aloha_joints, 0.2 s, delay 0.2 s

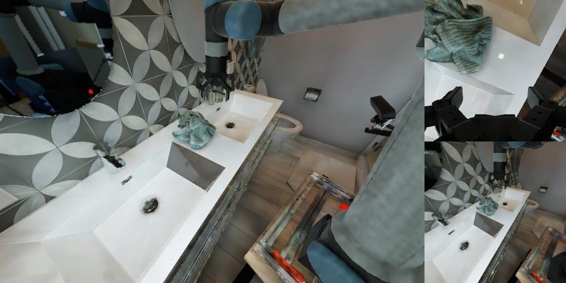R joints -200 -78 89 -101 -89 37, 584 -64 263, -1 1 -100, -84 -55 0, 85. Camera 200 367 527, 52 -56 -65, -73 -68 1
[-3.485, -1.361, 1.555, -1.755, -1.561, 0.648, 1.00]

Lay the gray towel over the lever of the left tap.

[-3.437, -0.995, 1.296, -1.871, -1.569, 0.839, 1.00]
